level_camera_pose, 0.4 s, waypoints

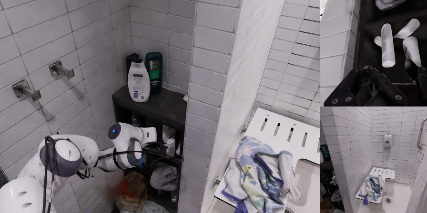R 9 939 853, 55 71 44, -63 0 78, 57. Camera 915, 0 63 78, 100 0 0
R502735463555571544437500578057

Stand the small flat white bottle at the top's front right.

R503734466556570544438500578057
